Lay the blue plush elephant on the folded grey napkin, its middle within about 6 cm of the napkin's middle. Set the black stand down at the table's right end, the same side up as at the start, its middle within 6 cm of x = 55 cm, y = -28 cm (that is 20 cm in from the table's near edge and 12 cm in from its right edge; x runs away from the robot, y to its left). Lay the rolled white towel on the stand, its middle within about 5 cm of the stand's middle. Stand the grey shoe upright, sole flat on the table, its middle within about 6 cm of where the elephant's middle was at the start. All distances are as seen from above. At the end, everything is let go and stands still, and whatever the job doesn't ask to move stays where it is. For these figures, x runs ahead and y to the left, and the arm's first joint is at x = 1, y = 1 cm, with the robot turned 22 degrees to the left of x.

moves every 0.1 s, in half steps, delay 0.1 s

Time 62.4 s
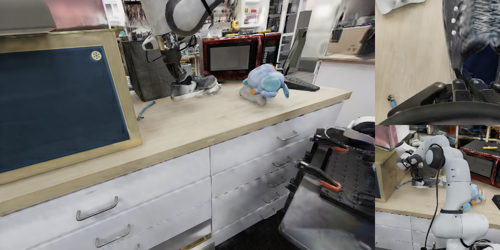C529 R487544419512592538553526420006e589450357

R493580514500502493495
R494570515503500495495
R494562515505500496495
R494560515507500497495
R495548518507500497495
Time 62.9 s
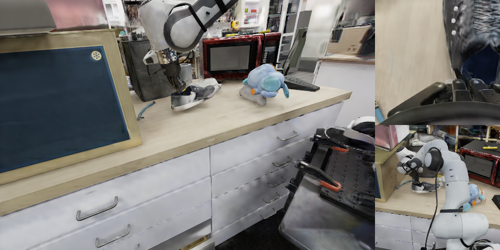C529 R487555419514593534554522418006e585456360

R495538518507502497495
R495528518508502498525
R495524518508502498525
R496524517508502498523
R497528515507502497513
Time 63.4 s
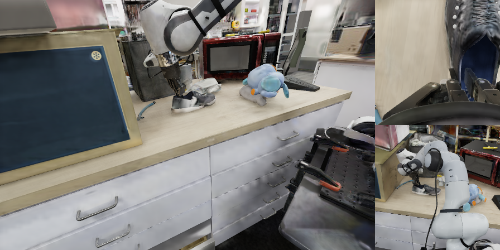C529 R486557419514593534554522419022e584457360

R498530511
R497526505
R495516504
R496506502
R499496502
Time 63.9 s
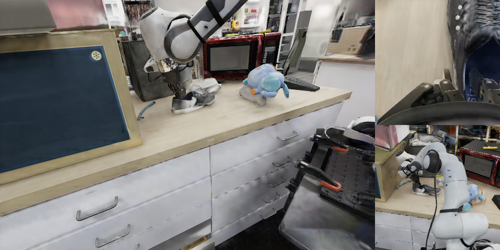C529 R486561421516592537554523419031e582459360

R500494500
R503494499
R504498498
R501476488
R498454479
R493426468500500500540
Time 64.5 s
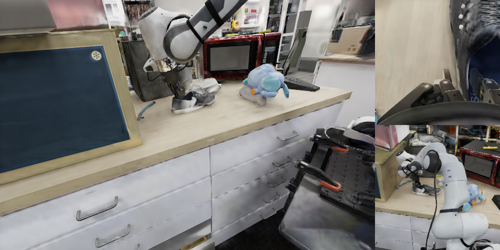C529 R485560421515592537553524419031e582459360

R494404457498500499540
R499390448498500496540
R503384443496500495540
R509416455495500494534
R514450469495500494525
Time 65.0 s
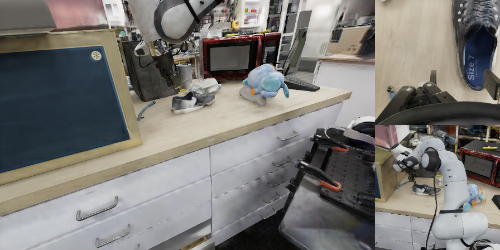C529 R480544416513591539553527419068e583455356

R520482482495500494516
R521500488493500493506
R521502490493500493500
R520502489493498493500
R516500491493498495500
